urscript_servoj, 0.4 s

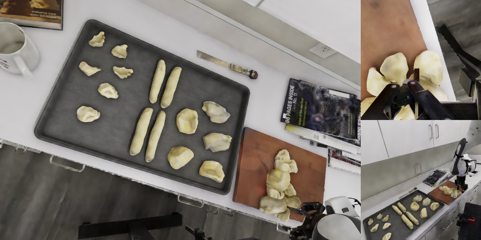R joints -53 14 -4 -145 2 158 -108, 249 -380 66, -1 1 -100, -76 65 1, 59. Camera 449 200 724, 19 -32 -93, -7 -95 32
servoj([-0.9168, 0.2451, -0.0683, -2.5334, 0.0271, 2.7652, -1.8900])
rq_move(83)

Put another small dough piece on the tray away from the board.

servoj([-0.9429, 0.3485, -0.0457, -2.4922, 0.0478, 2.8367, -1.9407])
rq_move(85)
